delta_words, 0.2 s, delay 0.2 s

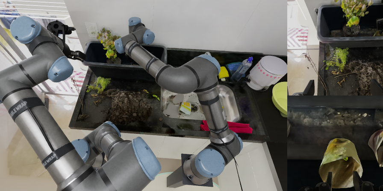R -45 853 807, 0 98 -17, 100 0 -4, 37. L -323 550 555, 2 86 50, 100 3 -9, 87. Camera 993, 1 84 54, 100 -1 0

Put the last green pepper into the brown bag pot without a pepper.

R up 5 tipaway 0 open 1 L open 1
